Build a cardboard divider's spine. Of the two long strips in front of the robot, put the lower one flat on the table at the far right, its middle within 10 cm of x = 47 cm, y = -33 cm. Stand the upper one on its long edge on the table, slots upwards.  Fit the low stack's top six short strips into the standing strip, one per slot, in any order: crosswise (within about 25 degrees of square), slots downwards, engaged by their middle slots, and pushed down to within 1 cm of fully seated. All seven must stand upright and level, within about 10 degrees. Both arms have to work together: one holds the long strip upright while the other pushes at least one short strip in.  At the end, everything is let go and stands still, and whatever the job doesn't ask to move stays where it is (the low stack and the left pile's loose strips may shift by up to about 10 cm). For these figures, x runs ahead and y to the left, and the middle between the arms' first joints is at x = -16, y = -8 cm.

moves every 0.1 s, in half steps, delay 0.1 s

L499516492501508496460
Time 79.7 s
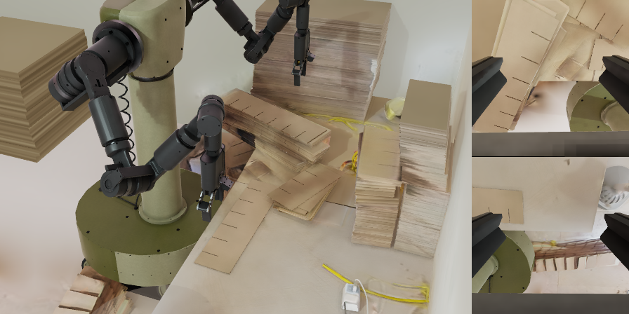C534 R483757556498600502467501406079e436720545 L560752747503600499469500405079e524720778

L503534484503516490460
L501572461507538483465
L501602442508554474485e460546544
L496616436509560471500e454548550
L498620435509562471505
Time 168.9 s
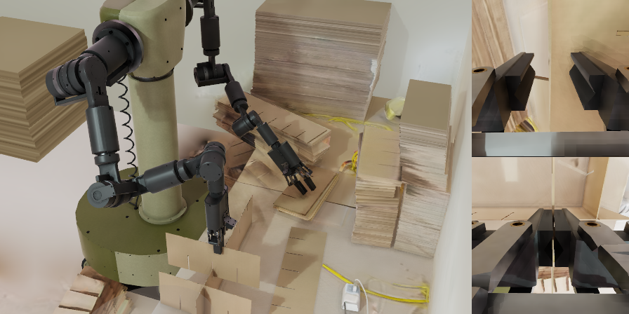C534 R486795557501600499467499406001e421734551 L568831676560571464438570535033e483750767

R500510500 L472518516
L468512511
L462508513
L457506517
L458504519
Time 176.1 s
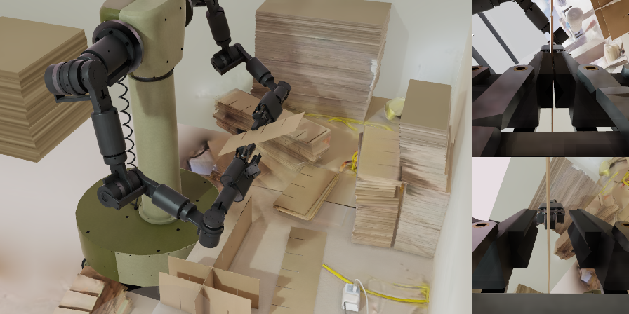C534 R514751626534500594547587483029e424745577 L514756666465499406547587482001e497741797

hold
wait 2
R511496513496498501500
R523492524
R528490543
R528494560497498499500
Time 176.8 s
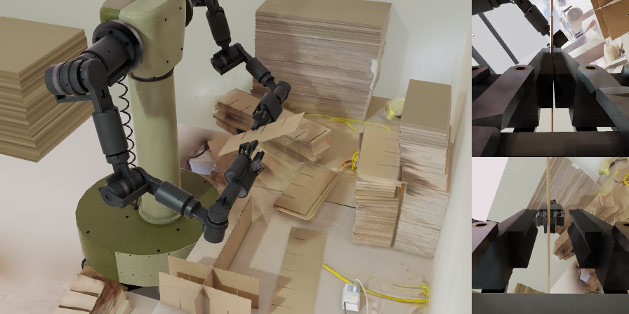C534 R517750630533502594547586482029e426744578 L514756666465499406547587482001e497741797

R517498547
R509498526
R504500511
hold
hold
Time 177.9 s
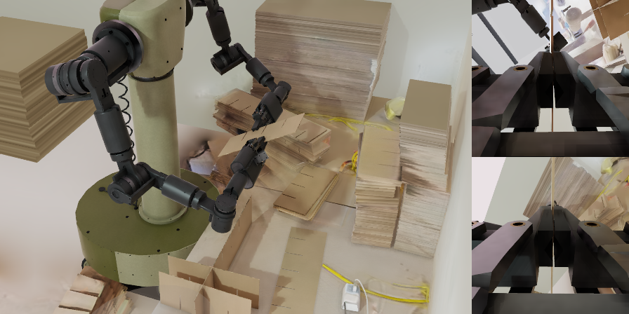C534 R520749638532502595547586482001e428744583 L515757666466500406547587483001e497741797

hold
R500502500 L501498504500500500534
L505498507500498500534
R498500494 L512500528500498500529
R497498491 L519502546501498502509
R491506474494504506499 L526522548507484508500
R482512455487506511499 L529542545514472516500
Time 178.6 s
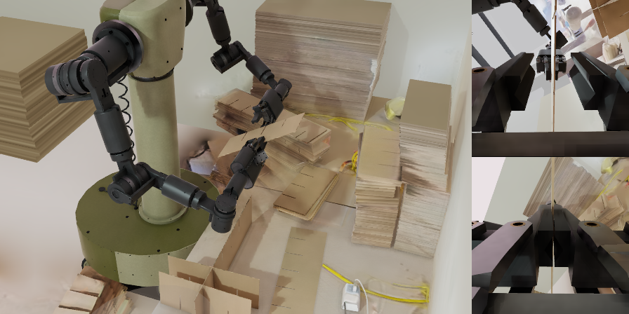C534 R519749637532504595547586481001e427744582 L517756672469500405546587484033e494741802

R472522433467510520499 L525564536519458523500
R467528420452516532499 L525574527522448526500
R464530415444516533499 L519580523523446530500
R461528414442516533499 L519580519524446532500
R462528412442516533499 L520580520523446530500
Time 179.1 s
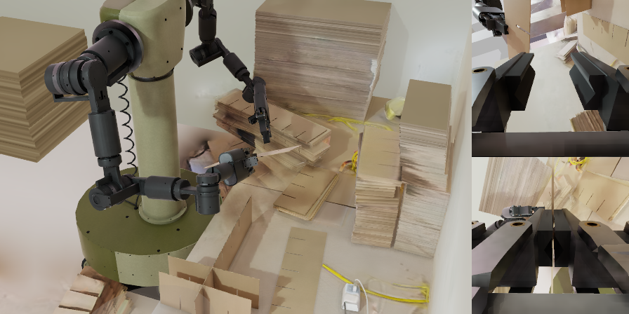C534 R512755618537545581519582446001e420744569 L525773679509515401523596516033e473743816

R462528412442516533499 L521578524525448527500
R462528410443516535499 L526576525523446530500e487498511
R463526409444516535499 L530574523523446528500
R464524411444518535499 L526572520525446527500
R463524413445518537499 L524572521523446528500
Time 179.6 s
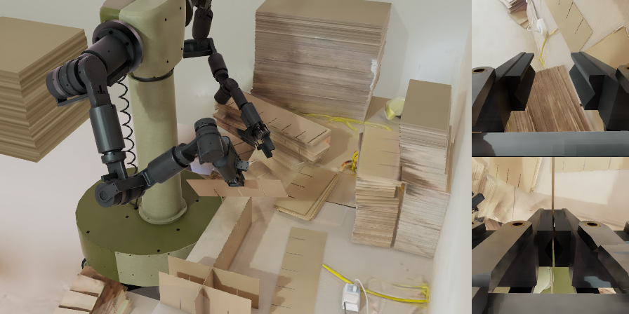C534 R501762596524588540485544412001e429733555 L532795686546543422481590539033e465744816

R464524417446516534499 L523576522523446530500e462546405
R466526423450514533499 L523578522523446530500e445548382
R478544450469508521499 L515576518518454527500
R488558479484502510499 L516570515514462521500
R490558491493502505499 L513554508508478510500
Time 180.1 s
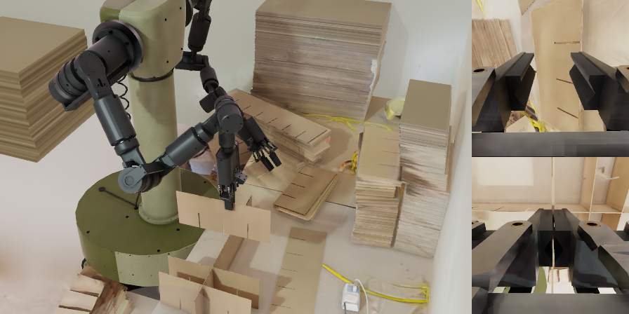C534 R493771578502600501468502405001e439724554 L537815691559569459443572538033e460753794

R496548495 L506538498503494503500
R497530499e487504492 L502522499e485502488
R497514499e495498491 L500510500e482500491
R497506499
hold
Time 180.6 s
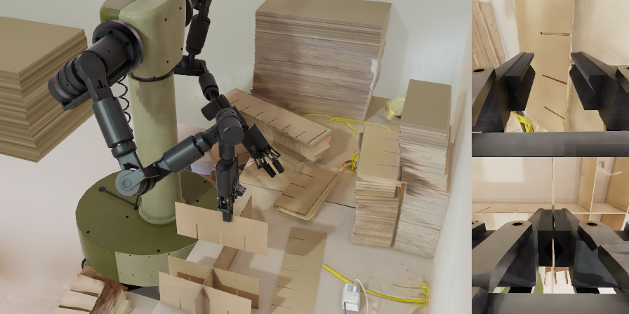C534 R492780577500600499467499405001e436726554 L539822692560572464438570536033e458754787

hold
hold
R499506498 L525504487
R501510497 L548510474
R499520498 L586514455
R499530498 L612516439
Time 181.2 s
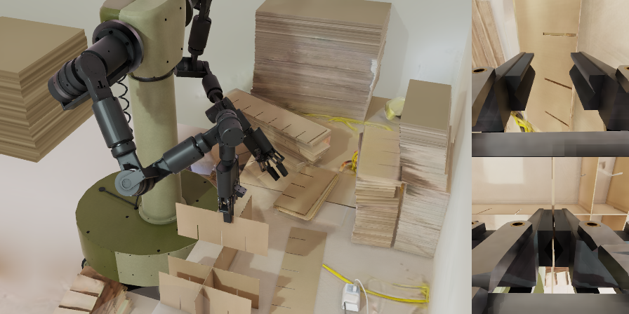C534 R493781577500600500467500406001e435727554 L545825689559572465438569537033e463754782

R499542498 L613516441
R499550498 L598524448
R499550503 L557524469e557482463
R499546504 L521520488e529490487
R501532502 L496520506
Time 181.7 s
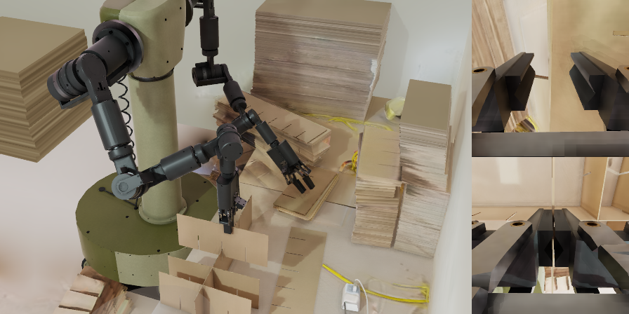C534 R493793577500600499467499406001e431730555 L567830677560572464438570535033e481750767

R500520500 L480522516
R500510500 L471518514
R498504501 L468514511
L451510517
L435506525e463510539
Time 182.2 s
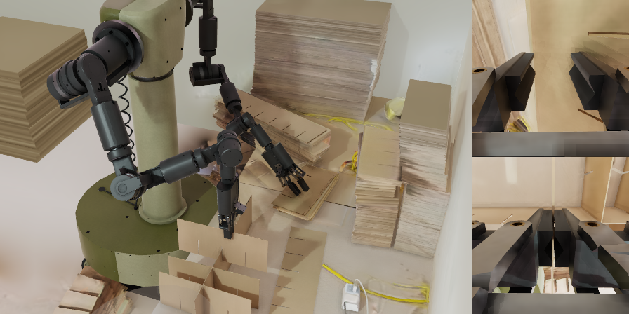C534 R493797576500600499467499406001e430731555 L561834679560571464439571536033e477751770

L455488516e482506532
L486468503
L487472511497500497500
L477484525495500493500
L442486552493500486500
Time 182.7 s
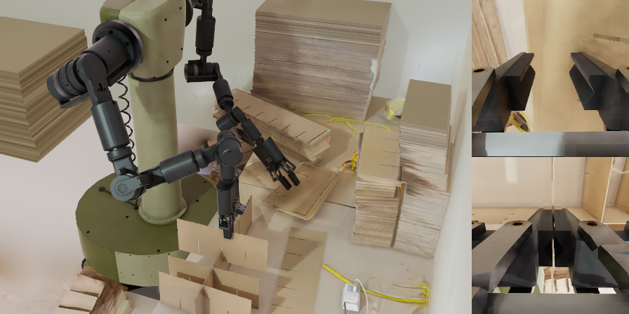C534 R493797576500600499467499406001e430731555 L553829683561570463440572535033e470753779

L417476570488500479500
L414504569491502482500
L430526555495504487500
L461540529499504492500
L490546508
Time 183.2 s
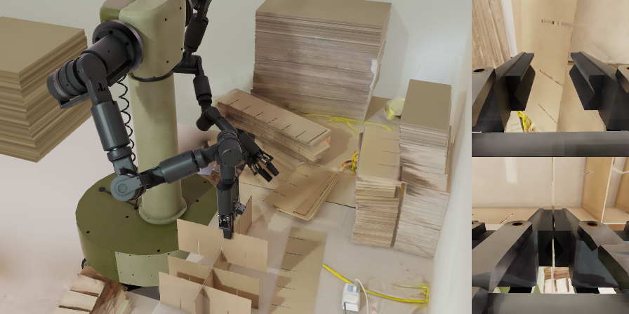C534 R493797576500600499467499406001e430731555 L535831698570558458449581528033e452752794

L502530499
L501512497
L499504498
hold
hold
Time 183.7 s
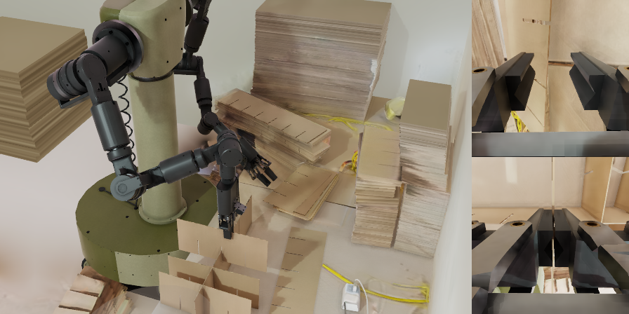C534 R493797576500600499467499406001e430731555 L534837699570557458451582529033e454753794

hold
R500504500 L510504499500502500500
R501506502 L520508497500504500500
R501520502 L534508488500510500500
R501532502 L544510480500514500500
R499530503 L540508475500510500500
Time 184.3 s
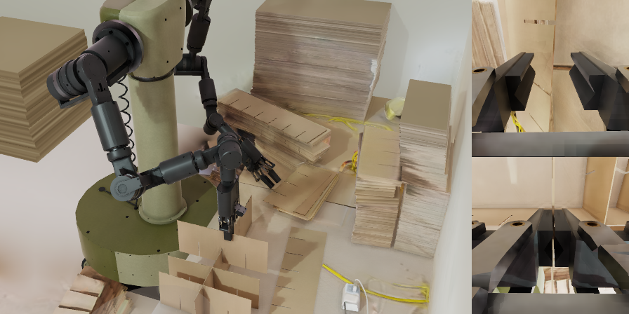C534 R493800577500600499467499406001e429732556 L539838696568557454452582531033e459753793

R499524503 L532504476499508498500
R500516500 L519502483
R500510500 L514502491
R500504500 L507502495
hold
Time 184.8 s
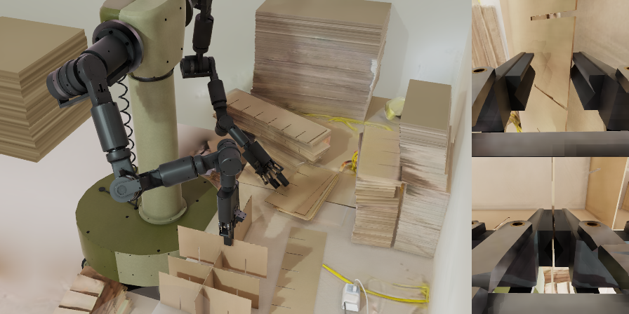C534 R493804577500600499467499406001e428734557 L546839693566557451454582533033e467753791

hold
hold
hold
R500514500 L501480502501498502466
R500526500 L499460504501498502466
R500542500 L498452501499498503477
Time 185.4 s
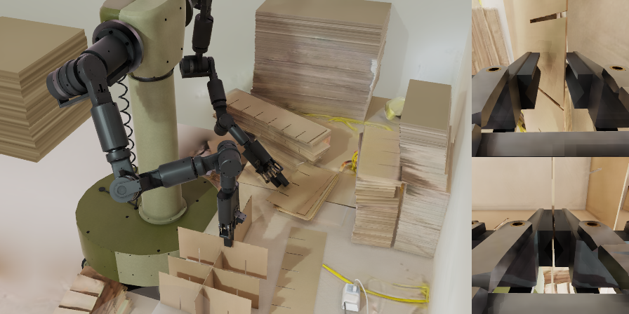C534 R493806577500600499467499406001e427734557 L546835691566556451455583534015e466753791

R499554498 L499452496501500502493
R497546499 L509452490500500500494
R498536501 L518450485498500501495
R501524502 L508460493
R500514500 L496470501
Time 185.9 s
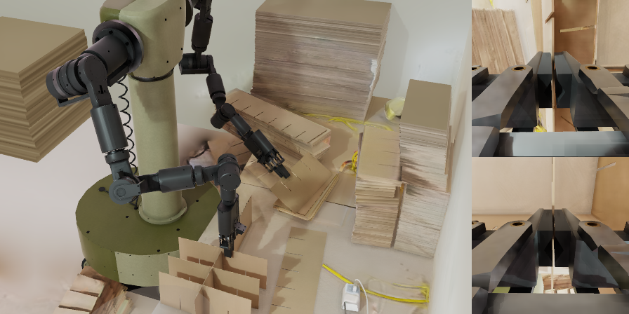C534 R493817577500600499467499406001e425736559 L548823690566557451454582533002e465752795

R500506500 L497484503
L499496503
hold
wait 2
R500500500500498500529 L500482489
R500500500500498500529 L501462478
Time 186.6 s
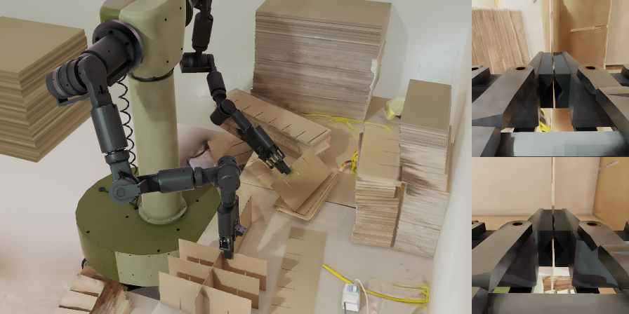C534 R493818577500600499467499406003e425736559 L548819690566557451454582533001e467752796

R504490499500500500524 L493432462497506497499
R508482497502502499507 L489406451495514493499
R506454498 L498404452492534484499
R502430499501498497500 L507414455488550477499e554472562
R506422517513494489500 L511426460486558473499e556466561
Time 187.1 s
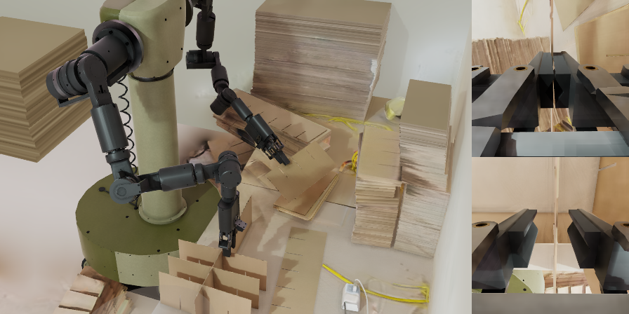C534 R493812578500600500468500405028e425736558 L546800678559549436468587537001e474750800

R508422533526490482500 L508428457484560474499
R517426547540486475500 L505428460486560471499
R525428559550484467500 L498424458483560470499
R527428563553486464500 L466426476479560471499
R526428561553486464500 L438426492475558473499
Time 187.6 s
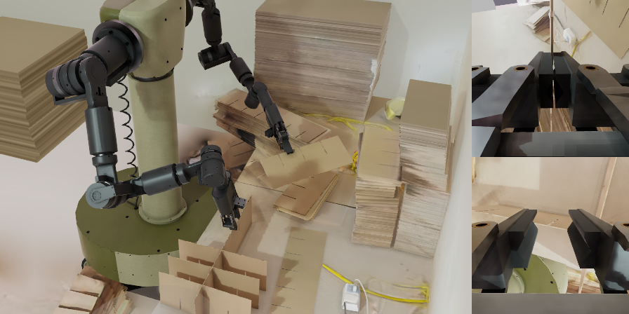C534 R498791589520592533482537409028e417735550 L545780667524525406513595529001e485744806

R527428563556486465500 L420428503475556473499
R528426567556486465500 L408432509474556473499
R526424567556486465500 L407434508474554475499
R523424566556486465500 L408436505477552476499
R527422563556486465500 L433452492486534484499
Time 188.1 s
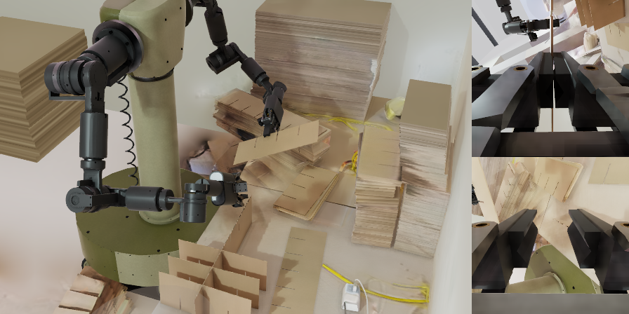C534 R505772606537554575514577437028e407740554 L523762669477503403543590493001e493742801

R530418561553484464500 L457466481493516492499
R529422564550484467500 L476484485497506497499
R525426565547486471500 L491498493
R519446553529492481500
R516466539514496491500
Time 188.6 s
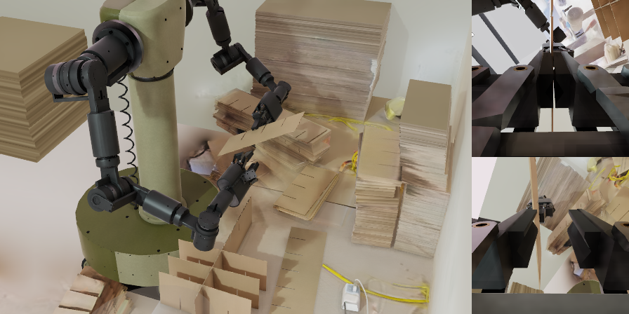C534 R512754622535505594545587478028e418744567 L514756666465499406547586482001e497741797

R510484522
R502494512
R499500504
hold
hold
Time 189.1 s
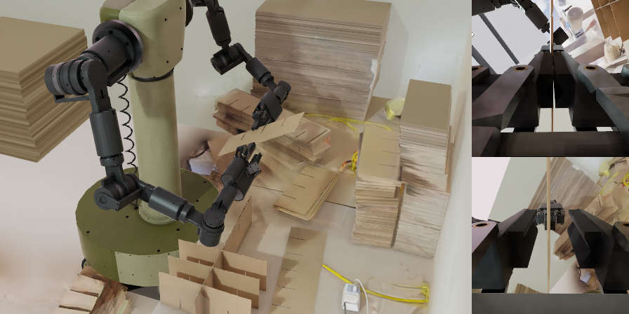C534 R514750626534501594547586482028e421744571 L514756666465499406547586482001e497741797

hold
R511496513498498501500
R521492524496496501500
R526492544
R525494559
R516496545
R509498524
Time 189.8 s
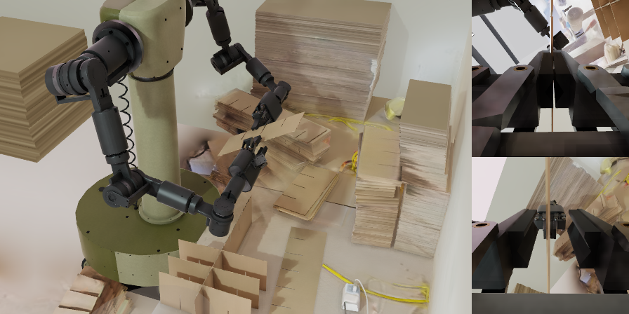C534 R519749636532502595547586482028e425743574 L514756666465499406547586482001e497741797

R504500511
hold
hold
hold
R500500500498500501471
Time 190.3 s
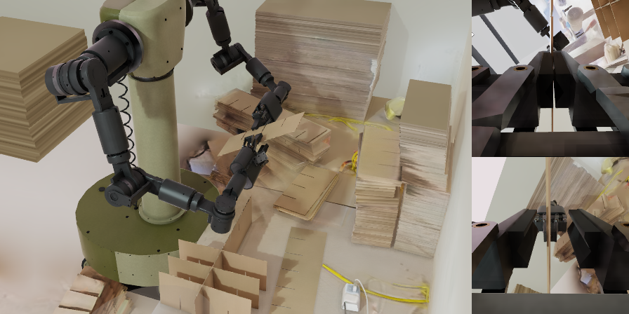C534 R520749638532502595547586482028e425744576 L514756666465499406547586482001e497741797

R500500500497500499471
R500500500499500498481
hold
hold
hold
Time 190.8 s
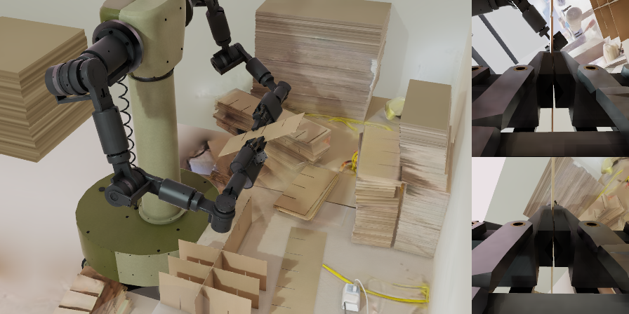C534 R520749638532502595547586482001e425744576 L515756666466500406547586482001e497741798

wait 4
L501500504500500500534
L505498507500498500534
R501500496 L512500528501498502529
R499498490 L516502545503498501509
R491506476494502506499 L524522549507484508500
R483514464487504511499 L529542547512472515500
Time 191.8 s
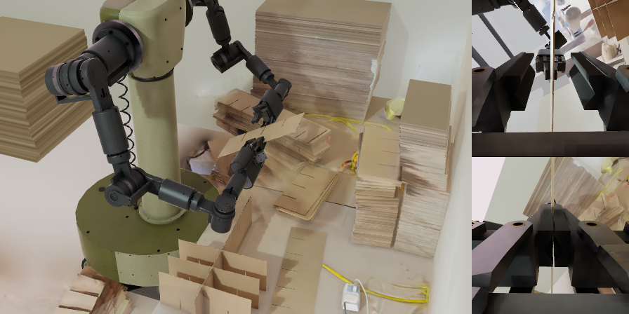C534 R519749637532504595547586481001e424743575 L517756672469500405546587485033e495741802

R475522454467510520499 L525566536519458523500
R471530449452516532499 L523576524525448527500
R471530442444518533499 L518582521523446530500
R474526439441516532499 L517580519523448530500
R474526439441516532499 L520580520523448530500e428500524
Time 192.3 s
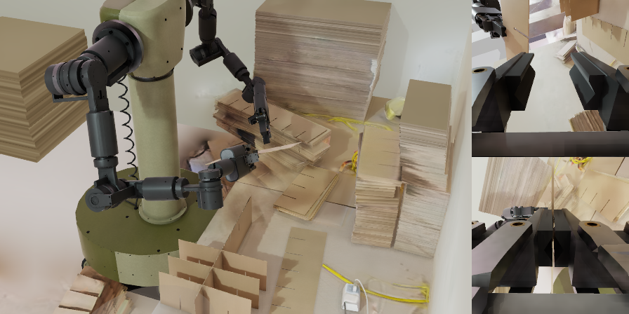C534 R513755624537545581520582446001e417741561 L525774680509515402523596517033e473743816

R473528437442518533499 L522578520523446528500
R474526439444516533499 L525578523523446530500
R475522441444516533499 L527574522523446528500
R475522441444518535499 L527574522525446527500
R473522442443516535499 L522574520523446528500
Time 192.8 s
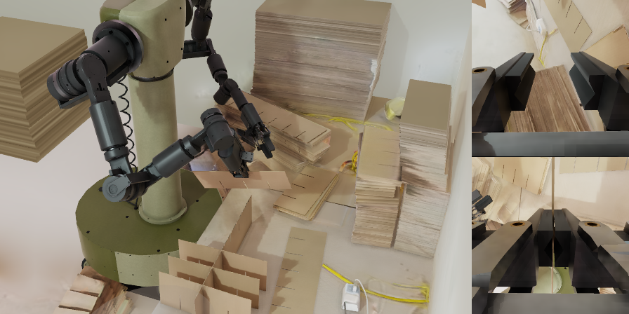C534 R505762608524588540485544412001e432728552 L532796686546543422482590539033e463745816

R474524445446516534499 L523576522523446530500
R477524449449514531499 L520578520523446530500
R482542468469508520499 L519574517519454525500
R492558488486504509499 L515570514516462520500
R492560494496502506499 L511554507508478510500e476510438
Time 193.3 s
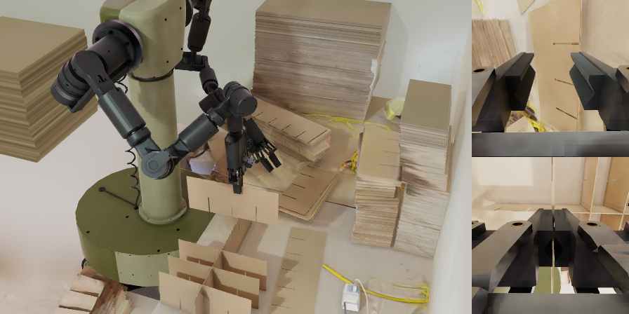C534 R500771597503600501468502405001e448719560 L536816691560569459443572538033e459753794

R496548495 L506538498501494504500e482504473
R499528498 L503524501
R499514498 L500510500
R500504500
hold
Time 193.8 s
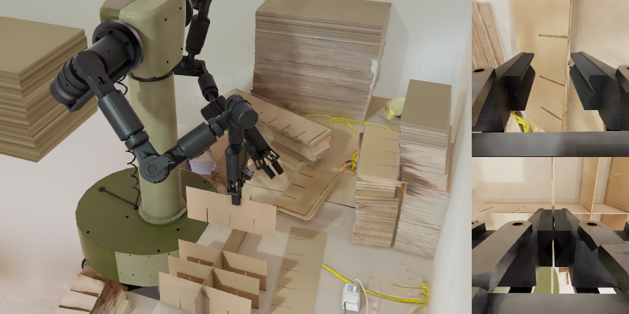C534 R499780597501600500468500405001e446722561 L538823691560572464438570536033e458754786

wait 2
R497506499 L525506487
R497512497 L548510474
R497522497 L586512457
R499530498 L613516443500502500500
R499540498 L615516442
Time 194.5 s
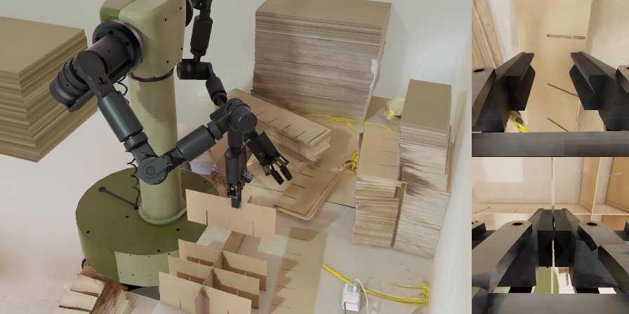C534 R499783596501600500468500405001e444723561 L550827685559572464438569537033e466754779

R499550498 L601522449
R499550498 L557522469e557482465
R498546501 L521520488e529490487
R498534501 L495520504
R500522500 L480522516
